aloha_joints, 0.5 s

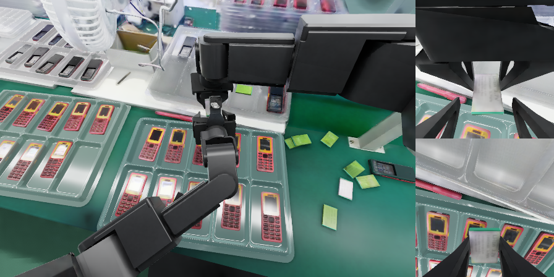R joints -72 6 93 -80 -93 -68 68, 574 15 114, 0 0 -100, 10 -99 0, 34. L joints 12 -1 -56 93 -7 60 -39, 543 13 104, 94 9 -33, 9 -100 -1, 64. Torso joints 51. Base. Camera 217 26 529, 50 0 -86, 0 -100 0
[0.212, -0.020, -0.969, 1.631, -0.117, 1.055, -0.683, 0.64, -1.249, 0.111, 1.622, -1.395, -1.619, -1.185, 1.192, 0.34, 0.051, 0.000, 0.000, 0.000]

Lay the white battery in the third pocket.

[0.215, -0.015, -0.966, 1.628, -0.112, 1.054, -0.682, 0.65, -1.249, 0.111, 1.621, -1.395, -1.620, -1.185, 1.192, 0.00, 0.051, 0.000, 0.000, 0.000]
